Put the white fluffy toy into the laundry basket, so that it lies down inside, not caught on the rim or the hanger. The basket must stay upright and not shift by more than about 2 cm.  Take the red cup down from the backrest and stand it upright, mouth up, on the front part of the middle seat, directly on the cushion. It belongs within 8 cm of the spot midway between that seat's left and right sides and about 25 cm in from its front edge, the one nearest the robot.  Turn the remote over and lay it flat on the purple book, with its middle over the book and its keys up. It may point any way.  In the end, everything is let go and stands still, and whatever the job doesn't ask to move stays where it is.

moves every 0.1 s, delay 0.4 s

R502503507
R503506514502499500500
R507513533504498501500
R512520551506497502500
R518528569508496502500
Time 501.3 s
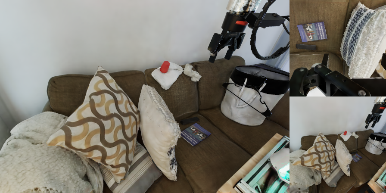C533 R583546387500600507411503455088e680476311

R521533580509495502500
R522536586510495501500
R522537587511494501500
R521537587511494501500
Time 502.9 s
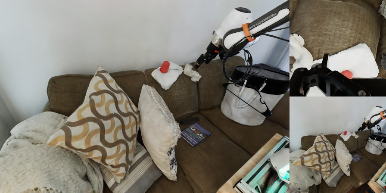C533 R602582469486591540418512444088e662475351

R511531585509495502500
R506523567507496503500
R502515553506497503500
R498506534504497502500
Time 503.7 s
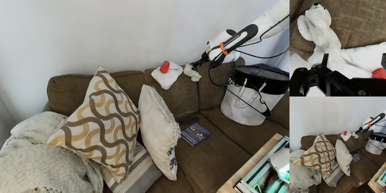C533 R612601512480582553423520440088e659493386

R500497506
R501499506
R501500504
R500501502
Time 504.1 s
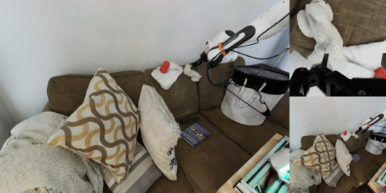C533 R611601515479582554423520439088e659495388

hold
hold
hold
hold
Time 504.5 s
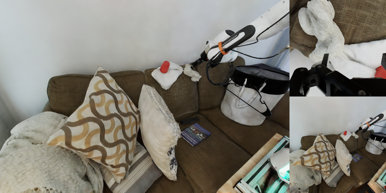C533 R611600516478581554423520439088e659495389

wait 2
R504504503503497496500
R508508507506493493500
R517520517513484486500
R525531524519477479500
R528541530523473476500
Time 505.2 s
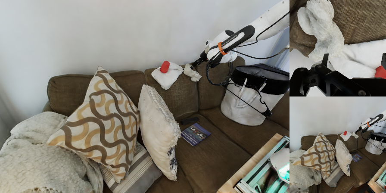C533 R611600516478581555423520439088e659496389

R527546534524471475500
R514545537519476480500
R504542540514482485500
R492535541508489491500
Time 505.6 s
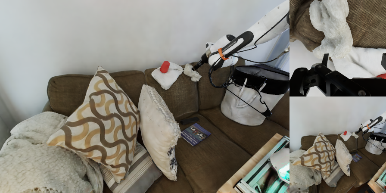C533 R616604521479576562437538432088e660500393

R486529540505493494500
R486523536504496497500
R488520531502497498500
R490517524
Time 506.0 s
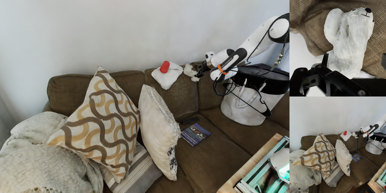C533 R623619531478568570462560429088e659515404

R492513518
R496508512
R498505507
R499503504499499498460
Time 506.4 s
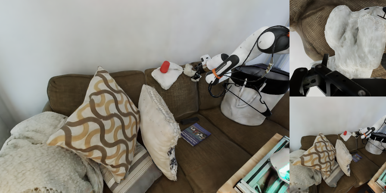C533 R620625539477566572465563431088e658525409

R499502503499499498460
R499502502499499498460
R498503501499499498460
R498502501499499498460
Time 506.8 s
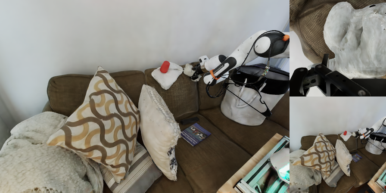C533 R619627542476565572465563431087e658529410

R499502501499500499460
R499501501499500500460
hold
hold
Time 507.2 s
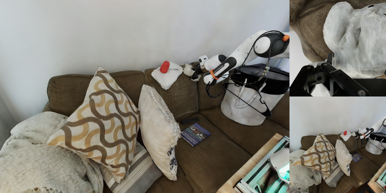C533 R619627542476566572466564431075e658529410

hold
hold
hold
hold
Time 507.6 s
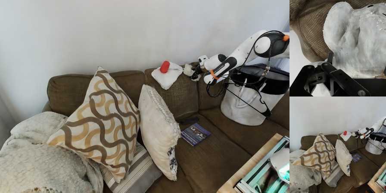C533 R619627542477566571468564430074e659529410

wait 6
R500496498
R501491496
R505478490
R509465484
R521450478498504501490
R531441471495507502460
R549441466490513503460
R561445462485517505460
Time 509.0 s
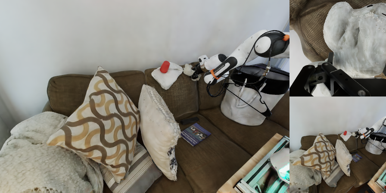C533 R619626542477566571468564430073e659528410

R574450462482521506460
R580455462480524507460
R582459463479526508490
R579461464479527509490
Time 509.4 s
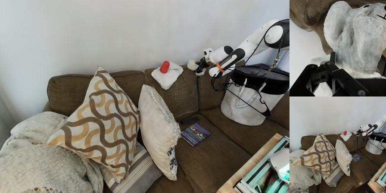C533 R628611542481567571461562431068e664517405

R575463465479527509490
R573463467480528509490
R572463472480528509490
R571462477481528510490
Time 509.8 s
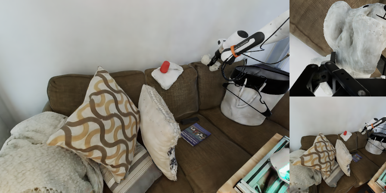C533 R658595538495580559439544435067e676502396

R573467481483526510490
R575473483484525509490
R576484484486523508490
R576494486487521508490
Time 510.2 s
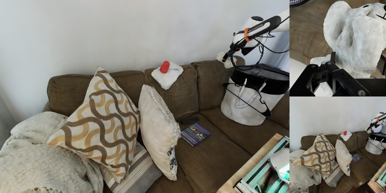C533 R680586531503590544422529445067e681496390

R576503489488519508490
R577508490489518508490
R577509492490518508490
R576509494491518508490
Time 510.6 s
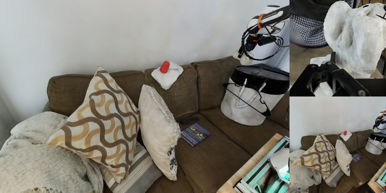C533 R710576524507597524408516465066e687498390

R566516497492515507490
R554523502494513506490
R531522509497508505490
R517533516501506503490
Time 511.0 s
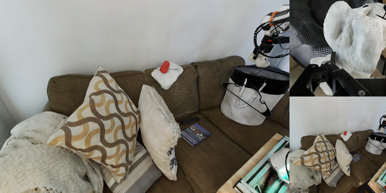C533 R734577517506599511402509480066e695506395

R510535522505504501490e506538513
R501549515504503501490
R497565512504502501490
R494577509503501501490
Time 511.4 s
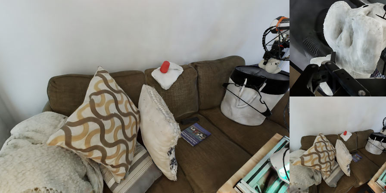C533 R754588513502600499400502492066e704524402

R492583504
R492582502
R493580501
R493573502
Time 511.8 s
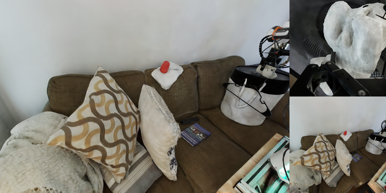C533 R756601516503600502400503494066e705533405

R494568503
R495558504
R496550505
R497540508503501500490
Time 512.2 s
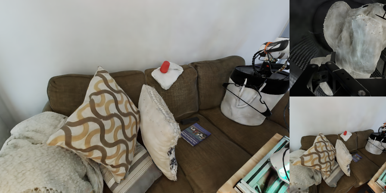C533 R756627516502600501400502493066e706540406

R497533509503501500490
R497523510503501500490
R497517511503501500490
R496509511503501500490
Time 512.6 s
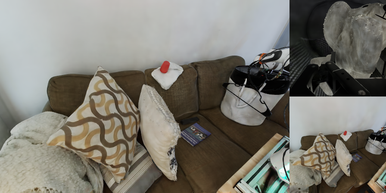C533 R755647514501600500400501493066e707550407

R495504510
R493501509
R492499508
R491499507
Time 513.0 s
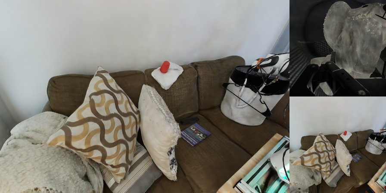C533 R756654514501600501400501494066e707556407

R492500505
R495501503
R498501501
hold
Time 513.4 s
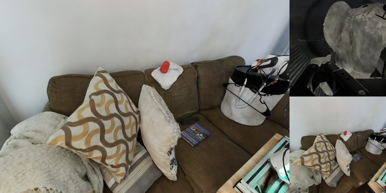C533 R756654515501600502400501494066e707559407

R502501499
R502500499
hold
hold
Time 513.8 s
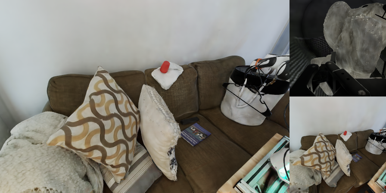C533 R754654517501600503400501494066e706559408

hold
R500500500500500500523
R500500500500500500523
R500500500500500500523
R500500500500500500516
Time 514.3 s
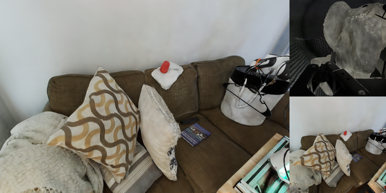C533 R754654516501600503400501495066e706559408

R500500500500500500507
hold
hold
hold
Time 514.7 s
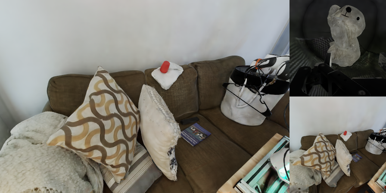C533 R754654516501600503400501495085e706559408

hold
hold
hold
hold
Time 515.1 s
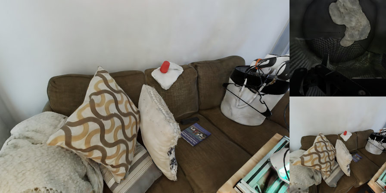C533 R754654516501600503400501495088e706559408

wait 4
R500492500
R500484500
R500464500
R500445499
R498423496
R496409491
R494401486496500502500
R492400484496500502500
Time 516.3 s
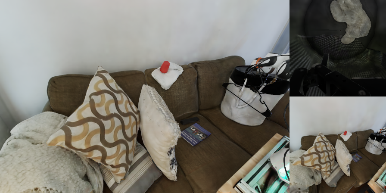C533 R755648519502600505400502495088e706555408

R487405482496499505500
R482412481497499507500
R466428479498499516500
R453440477499499524500
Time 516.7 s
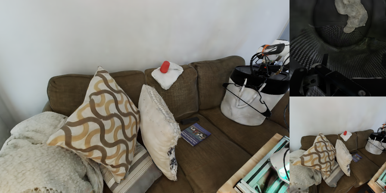C533 R756624521503600506400504495088e706543407

R433457472499500535500
R419469468499500542500
R409479465498501546500
R403482463497502548500
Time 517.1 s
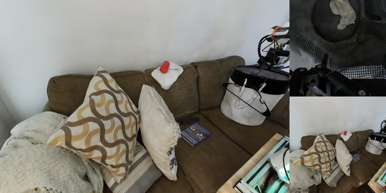C533 R751597518496600506400496496088e705530404

R398485462494504548500
R396486462492506547500
R395488463489508546500
R395490463486510544500
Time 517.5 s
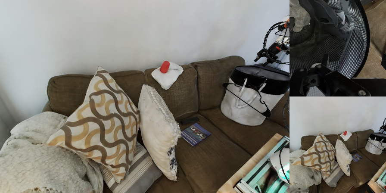C533 R730587513456589507410456499088e709522399

R396494465483511542500
R398498468481512540500
R399503473479514537500
R401507476477515534500
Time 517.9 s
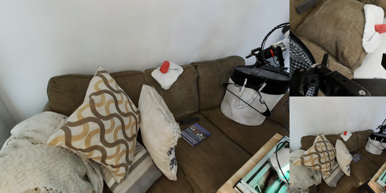C533 R700583507418557507443418507088e713517393

R402511479475515532500
R404513481473515530500
R406517485472515527500e487495506
R408521488471514526500e486502511
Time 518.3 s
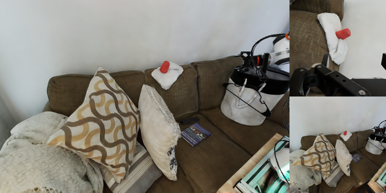C533 R670583502402518511485405527088e714514391

R408526492470513524500
R408529495469513522500
R409532498468513520500
R410533499468512519500
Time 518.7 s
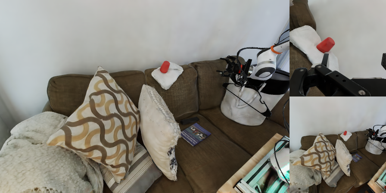C533 R641586499404489525522416549088e712515392

R411535501469512517500
R412536502469512516500
R420535503471511513500
R427533504474510511500e463528523
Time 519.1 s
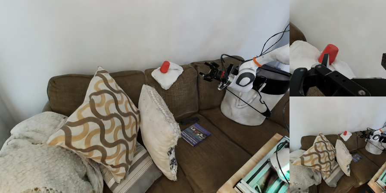C533 R609595499414477546551447568088e706521400

R446527506480508507500e468520517
R461521506485505504500
R478514505491503501500
R491508504495502499500
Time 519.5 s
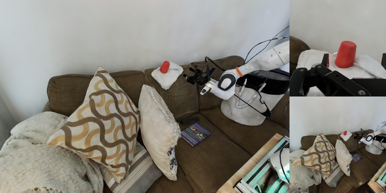C533 R586603499423479560564475573088e699529407

R497505502497501498500
R498504500498500498500
R496504498
R496504497
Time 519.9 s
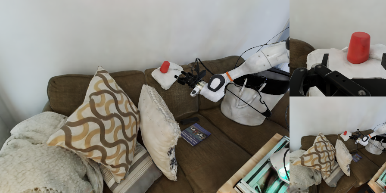C533 R574608501428483568569490571088e691535411

R496503497
R496502497
R497501497
R498500498
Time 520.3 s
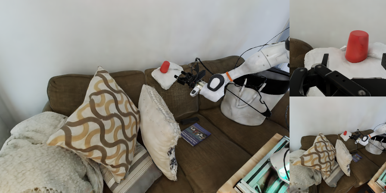C533 R575609501428484568570490571088e691535411

R499500498
hold
hold
hold
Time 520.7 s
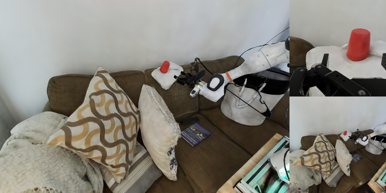C533 R574610501428486568569490571088e691535411

R498500505
R496500511
R490500526500501501500
R484500540
R479502552499502502500
R475505560498502503500
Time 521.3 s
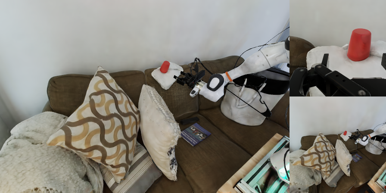C533 R573610501428486568569490571088e689535411

R473507560498502503500
R473509559498502503500
R473510553498501503500
R473511548
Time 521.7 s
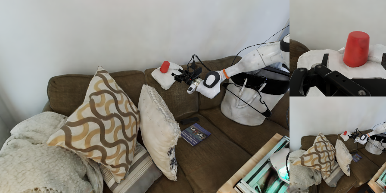C533 R569608510429486569570489570088e685537412

R476510541
R479510535
R486511527
R493511521
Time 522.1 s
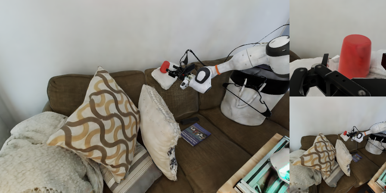C533 R560606524430485570571491570088e672544415

R499512515
R503513511
R505513508
R505513506
